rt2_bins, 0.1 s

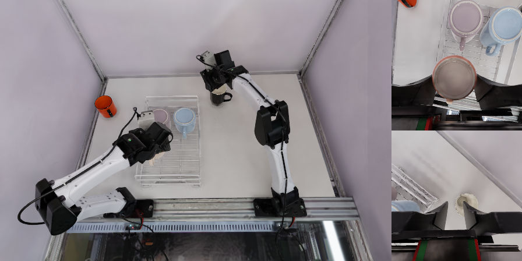R 543 -45 163, 60 45 -67, 65 -76 7, 42. L 221 198 173, 69 15 -71, 19 -98 -2, 84. Camera -180 -4 953, 51 3 -86, 0 -100 -4

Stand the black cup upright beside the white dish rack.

0 128 128 129 128 127 128 133 128 128 128 128 128 128 130
